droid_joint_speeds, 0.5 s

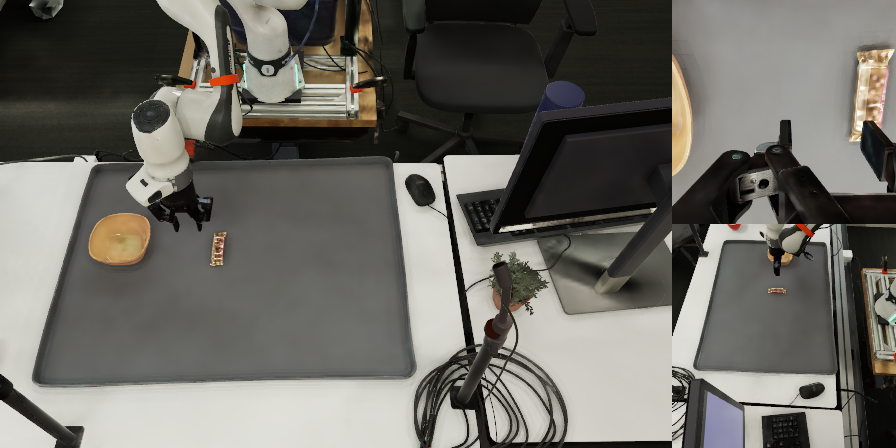R joints -19 21 4 -125 -4 146 -12, 545 -148 88, 0 -1 -100, -3 100 -1, 46. Camera 1310 198 1160, -58 0 -81, -1 100 0

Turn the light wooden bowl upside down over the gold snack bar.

[-0.45, 0.39, -0.01, 0.67, 0.30, -0.51, -0.66, 0.45]
